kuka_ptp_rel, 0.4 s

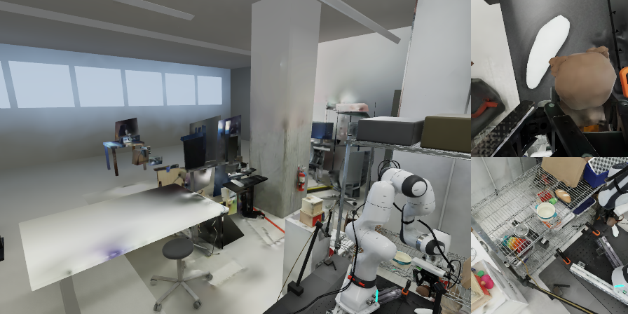R joints -18 9 -14 -154 -10 151 -16, 285 -202 78, -25 1 -97, 12 99 -2, 41. Camera -1171 -425 1085, 59 77 -24, 79 -61 0

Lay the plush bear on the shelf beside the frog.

PTP_REL {A1 0.04, A2 -0.29, A3 -0.04, A4 -0.18, A5 -0.06, A6 -0.20, A7 0.05}
GRIP(1.6)
